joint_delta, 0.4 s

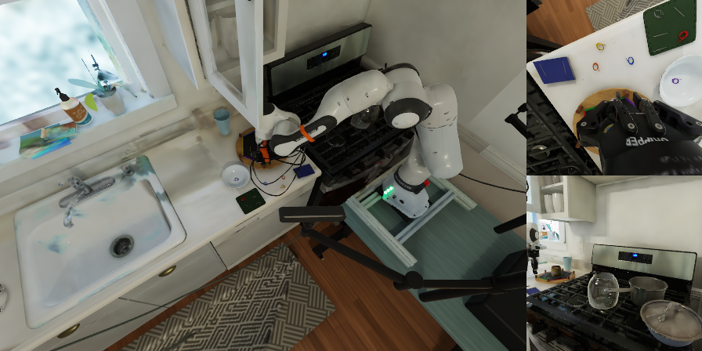R joints 55 32 -8 -102 6 133 66, 489 -436 72, 0 2 -100, 94 -35 -1, 34. Camera 867 132 1056, -28 -44 -85, -84 54 0

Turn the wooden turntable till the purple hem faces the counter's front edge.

R497514496476502543493499
